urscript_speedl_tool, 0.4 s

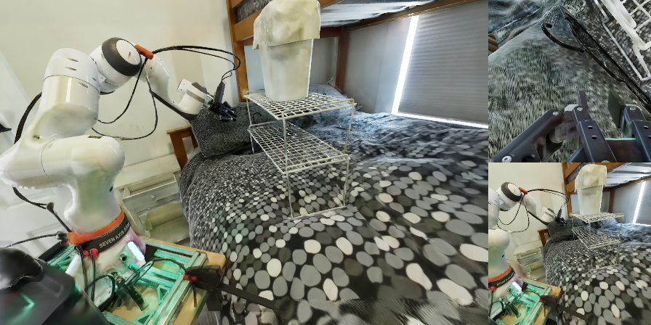R -94 266 1171, 70 64 31, -19 58 -79, 28. Camera 484, -6 44 90, 99 14 0

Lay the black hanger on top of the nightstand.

speedl(in_tool([0.037, -0.056, 0.047, -0.09, 0.30, -1.17]), a=5)
rq_move(175)
